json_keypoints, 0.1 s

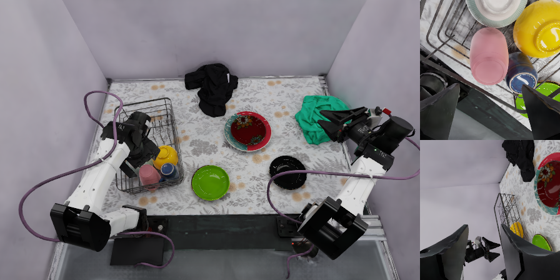R 284 -335 308, 88 45 -17, -13 -13 -98, 42. L 185 277 172, 20 24 -95, 74 -67 -1, 80. Camera -181 17 960, 51 2 -86, 0 -100 -3
{"right": {"points": [179.3, -388.9, 328.3, 288.3, -330.9, 338.1, 280.4, -338.8, 277.2]}, "left": {"points": [161.4, 248.6, 286.2, 222.5, 243.1, 171.5, 147.9, 310.5, 172.6]}}

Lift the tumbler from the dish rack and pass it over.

{"right": {"points": [179.2, -388.9, 328.3, 288.3, -330.8, 338.4, 280.4, -338.8, 277.1]}, "left": {"points": [161.5, 249.0, 278.7, 224.4, 244.7, 164.9, 149.8, 312.1, 165.5]}}
